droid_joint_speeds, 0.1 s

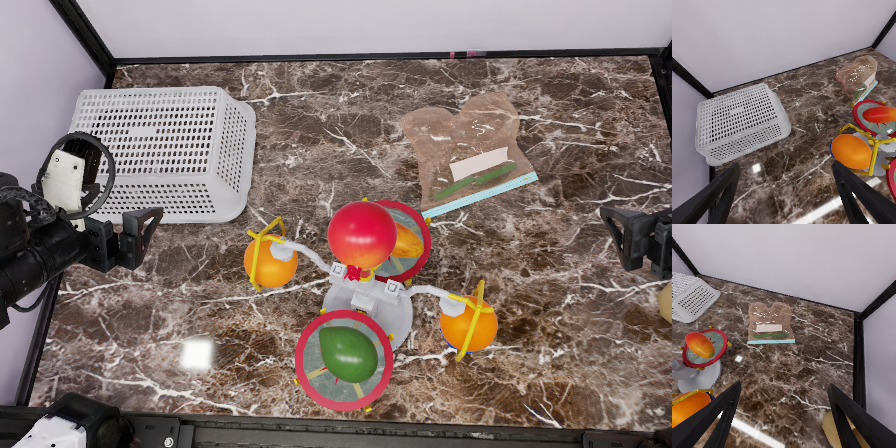R joints 21 52 62 -46 -1 -1, 272 -309 291, 76 27 -59, 33 -94 -1, 90. L joints -15 51 63 -47 4 3, 269 313 291, 75 -28 -59, -35 -94 0, 93. Camera -6 -5 850, 41 8 -91, 4 -100 -7

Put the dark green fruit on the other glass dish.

[0.01, 0.00, -0.01, 0.01, 0.01, 0.00, 0.06, 0.00, 0.00, 0.00, 0.00, 0.00, 0.00, 0.02]
